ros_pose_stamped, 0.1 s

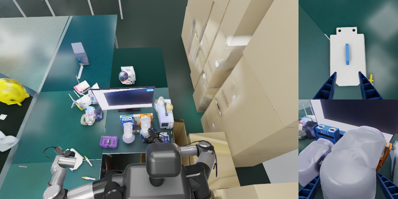R 399 33 235, 77 44 -45, 50 -87 0, 93. L 245 655 155, 31 38 -87, 77 -64 0, 37. Camera -94 36 1450, 55 -3 -83, -5 -100 0
right_pose: {position: {x: 0.3994, y: 0.0332, z: 0.2353}, orientation: {x: -0.823, y: -0.221, z: -0.506, w: 0.134}}
right_gripper: {position: 0.0934}
left_pose: {position: {x: 0.2446, y: 0.6550, z: 0.1547}, orientation: {x: -0.875, y: -0.410, z: -0.231, w: 0.109}}
left_gripper: {position: 0.0372}

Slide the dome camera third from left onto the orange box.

right_pose: {position: {x: 0.4022, y: 0.0307, z: 0.2311}, orientation: {x: -0.821, y: -0.220, z: -0.509, w: 0.135}}
right_gripper: {position: 0.0703}
left_pose: {position: {x: 0.2446, y: 0.6550, z: 0.1547}, orientation: {x: -0.876, y: -0.410, z: -0.231, w: 0.109}}
left_gripper: {position: 0.0364}
